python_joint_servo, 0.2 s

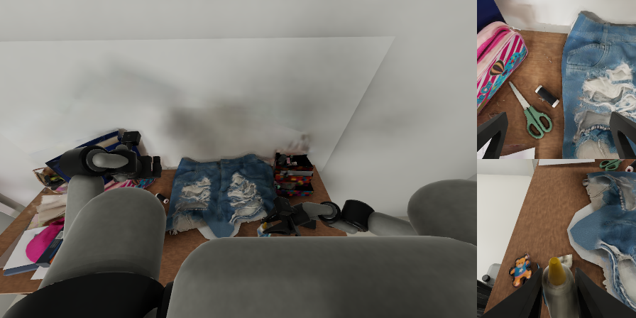R joints 11 73 -32 -136 9 -1 -48, 276 -23 142, -13 86 -50, 99 14 -2, 27. L joints 17 31 41 -140 64 90 20, 433 375 236, 58 8 -81, 13 -99 -1, 89. Torso joints 704. Base. Camera 62 60 674, 69 0 -72, 0 -100 -1
right.servo_j([0.185, 1.268, -0.552, -2.376, 0.154, -0.013, -0.829])
right.gripper.move(0.027)
left.servo_j([0.296, 0.547, 0.714, -2.438, 1.119, 1.563, 0.341])
left.gripper.move(0.089)
torso.move(0.704)
base.move(0.000, 0.000, 0.000)

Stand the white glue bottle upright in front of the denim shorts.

right.servo_j([0.179, 1.267, -0.585, -2.350, 0.145, -0.035, -0.827])
right.gripper.move(0.000)
base.move(0.000, 0.000, -0.001)
